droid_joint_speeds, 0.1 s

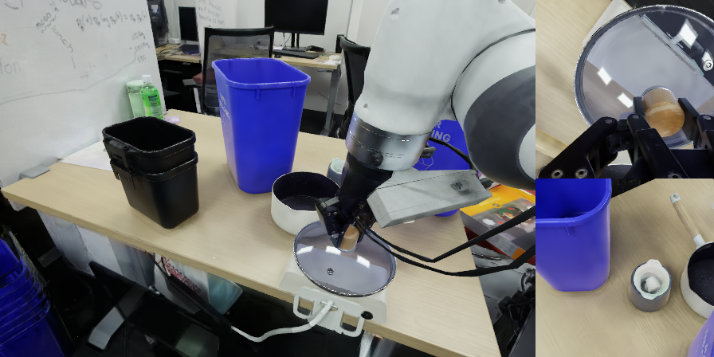R joints 26 4 1 -144 -11 152 56, 442 211 136, 12 -5 -99, 34 94 -1, 37. Camera 265 527 459, 65 -54 -54, -62 -78 3

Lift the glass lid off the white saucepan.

[-0.01, 0.22, -0.02, 0.03, -0.08, 0.20, 0.06, 0.75]
